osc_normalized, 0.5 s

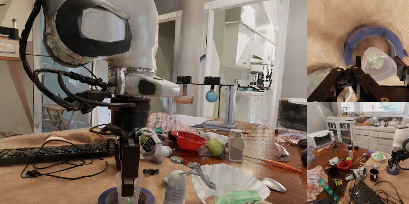R 398 -84 57, -3 0 -100, 54 84 -2, 51. Camera 173 -394 249, 67 73 -9, 74 -67 4

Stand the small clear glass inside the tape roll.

[0.001, 0.004, -0.037, -0.007, 0.035, 0.005, 0.72]
